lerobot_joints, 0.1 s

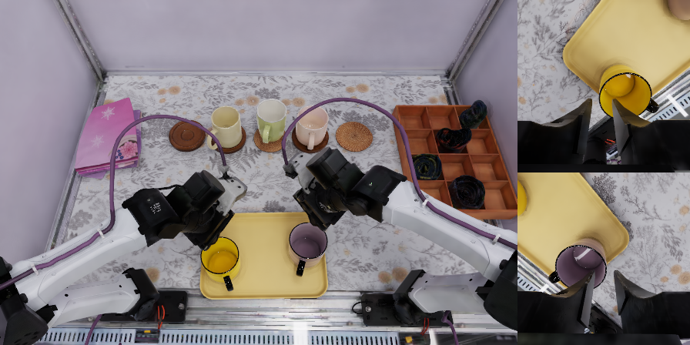R joints 47 72 57 -46 -1 -1, 181 -95 139, 31 38 -87, 76 -65 -1, 29. L joints -51 58 48 -53 -1 -7, 138 145 132, 33 -32 -89, -69 -72 1, 29. Camera -187 14 954, 51 3 -86, 2 -100 -2
{"right_j1.pos": 47.4, "right_j2.pos": 72.1, "right_j3.pos": 56.7, "right_j4.pos": -46.0, "right_j5.pos": -1.4, "right_j6.pos": -0.7, "right_grip.pos": 33, "left_j1.pos": -51.3, "left_j2.pos": 57.9, "left_j3.pos": 47.9, "left_j4.pos": -53.2, "left_j5.pos": -1.4, "left_j6.pos": -6.8, "left_grip.pos": 33}

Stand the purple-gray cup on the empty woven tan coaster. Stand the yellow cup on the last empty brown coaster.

{"right_j1.pos": 48.1, "right_j2.pos": 71.2, "right_j3.pos": 55.5, "right_j4.pos": -47.6, "right_j5.pos": -1.0, "right_j6.pos": -0.1, "right_grip.pos": 34, "left_j1.pos": -51.6, "left_j2.pos": 57.3, "left_j3.pos": 47.9, "left_j4.pos": -53.9, "left_j5.pos": -1.7, "left_j6.pos": -6.9, "left_grip.pos": 34}
